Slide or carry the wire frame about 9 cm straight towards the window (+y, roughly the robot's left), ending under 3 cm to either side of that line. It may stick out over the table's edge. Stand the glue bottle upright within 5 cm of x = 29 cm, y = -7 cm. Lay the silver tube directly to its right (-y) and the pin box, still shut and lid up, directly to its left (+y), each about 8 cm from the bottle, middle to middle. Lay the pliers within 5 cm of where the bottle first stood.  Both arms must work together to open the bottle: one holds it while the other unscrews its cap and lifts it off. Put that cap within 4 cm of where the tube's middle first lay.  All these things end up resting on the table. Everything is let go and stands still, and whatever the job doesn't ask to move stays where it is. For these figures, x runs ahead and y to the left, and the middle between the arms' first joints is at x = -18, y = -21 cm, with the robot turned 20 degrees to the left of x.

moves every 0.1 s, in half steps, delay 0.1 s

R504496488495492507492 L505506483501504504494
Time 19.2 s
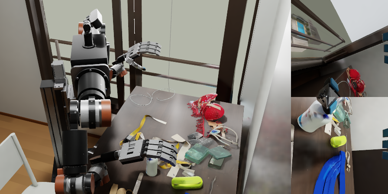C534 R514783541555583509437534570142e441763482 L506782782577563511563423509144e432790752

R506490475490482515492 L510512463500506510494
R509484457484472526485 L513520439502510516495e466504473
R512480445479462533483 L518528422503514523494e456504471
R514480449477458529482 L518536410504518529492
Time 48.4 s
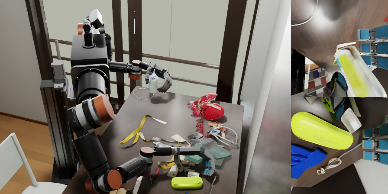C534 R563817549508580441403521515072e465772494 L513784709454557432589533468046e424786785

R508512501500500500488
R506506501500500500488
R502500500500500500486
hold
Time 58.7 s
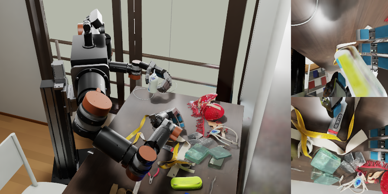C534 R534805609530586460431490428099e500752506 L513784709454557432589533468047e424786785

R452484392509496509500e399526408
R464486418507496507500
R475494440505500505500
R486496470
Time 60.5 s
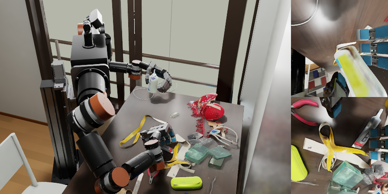C534 R521811584527590466434491425100e473760486 L513784709454557432589533468046e424786785

R477502468
R478500468
R487490482
R495480495
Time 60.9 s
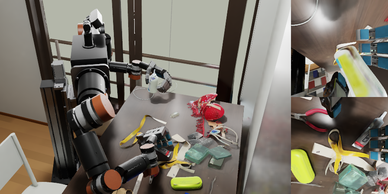C534 R516811578527590466434491425100e466759482 L513784709454557432589533468046e424786785

R498482524508498499489
R498490550514496500489
R495502570520494503482
R497512585524494502484
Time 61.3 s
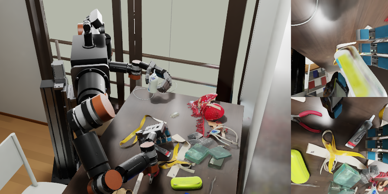C534 R516808585527593474436497423080e466762484 L513784709454557432589533468046e424786785

R493512570520496501494
R494508552514498502493
R498504528508500503500
R499502506
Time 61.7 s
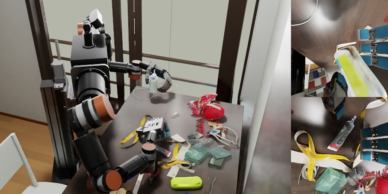C534 R515810598527595487438507422063e465772494 L513784709454557432589533468046e424786785

hold
hold
hold
R503510505502506500490
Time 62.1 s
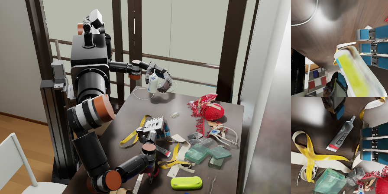C534 R515811599527596487438507422063e464773495 L513784709454557432589533468046e424786785

R507522509504514503490
R504532511503516505494
R502538510505514505493
R499530506503508505500
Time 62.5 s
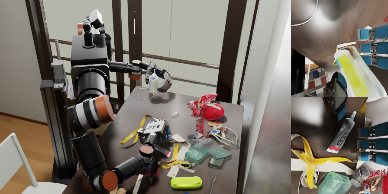C534 R517816600524596487431508428047e459776498 L513784709454557432589533468046e424786785

R498522502
R503520509500500500486
R506518517500500500486
R504510511500500500488
